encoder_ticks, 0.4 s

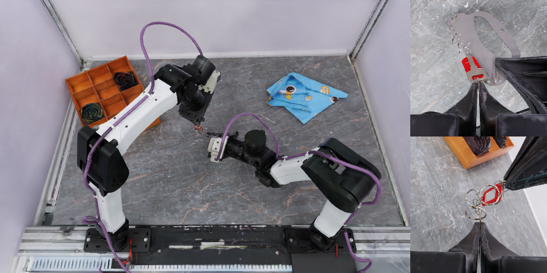R joints 43 98 31 58 -17 -43, 304 22 122, 49 86 -14, 71 -30 64, 2. L joints -38 108 105 -65 -2 -11, 326 57 177, 31 -19 -93, -44 -90 4, 2. Camera -164 2 955, 49 4 -87, 1 -100 -4
2539,3164,2405,2708,1857,1561,2,1621,3280,3244,1306,2020,1918,2

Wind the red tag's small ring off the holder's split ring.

2543,3165,2415,2641,1902,1582,0,1606,3280,3209,1326,1992,1911,0
